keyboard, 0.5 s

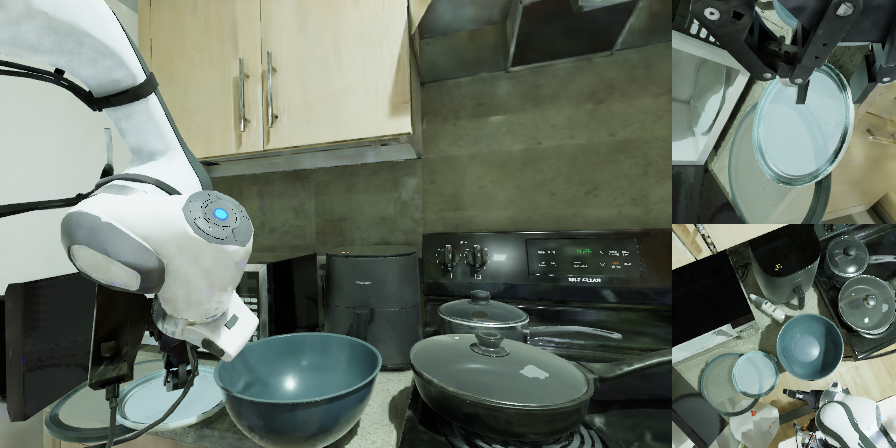R -271 212 525, -45 67 59, 34 74 -58, 40. Camera 359, 0 -2 100, 100 3 0

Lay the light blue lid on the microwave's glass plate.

> a15 f65 w13 i3 e8 j2
